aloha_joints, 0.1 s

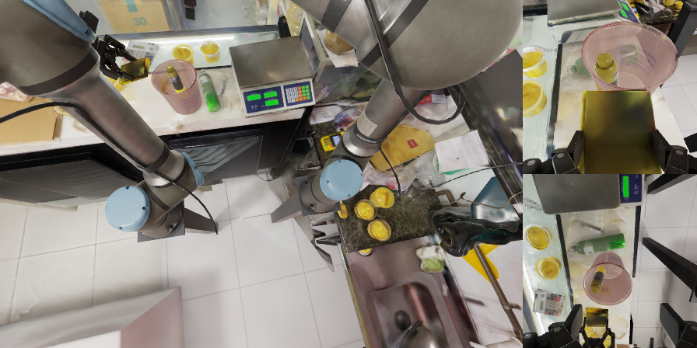R joints -42 -100 -73 -88 99 -224, 472 77 394, -1 20 -98, -100 -3 1, 88. L joints -56 -107 -99 268 59 -222, 533 339 152, -5 -67 -74, -99 10 -2, 77. Camera -116 4 751, 29 -12 -95, -15 -99 8
[-0.973, -1.869, -1.725, 4.686, 1.025, -3.875, 0.88, -0.739, -1.737, -1.271, -1.530, 1.725, -3.901, 1.00]

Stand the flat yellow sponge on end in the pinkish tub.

[-0.912, -1.889, -1.585, 4.307, 0.882, -3.702, 0.42, -0.739, -1.737, -1.271, -1.530, 1.725, -3.901, 1.00]
